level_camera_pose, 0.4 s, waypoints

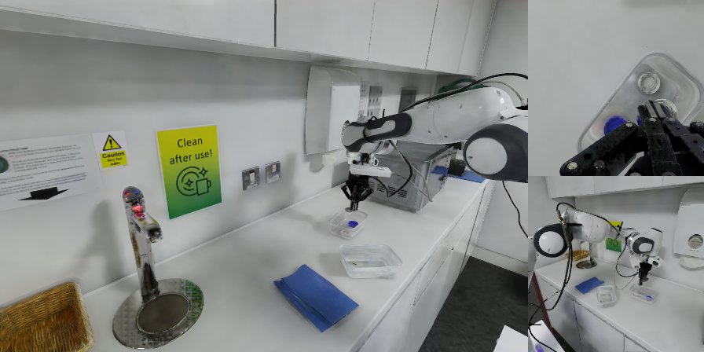R 345 430 890, -9 98 -16, -100 -8 6, 3. Camera 539, 0 32 95, 100 0 0
R586607472491598484400492506003

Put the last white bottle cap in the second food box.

R586620478496599488400497502000
